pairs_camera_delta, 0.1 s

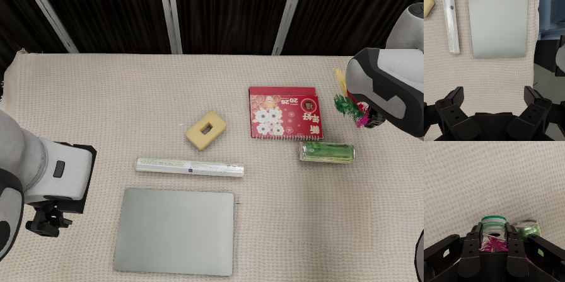R 425 -64 826, 11 52 85, -30 83 -46, 29. L -251 99 554, -3 37 93, -8 93 -37, 85. Camera 855, 0 -36 -93

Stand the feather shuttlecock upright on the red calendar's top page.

R: position x=-44 y=-14 z=-8 rotation rx=+1.0 ry=-15.1 rz=-0.6 grip=-28
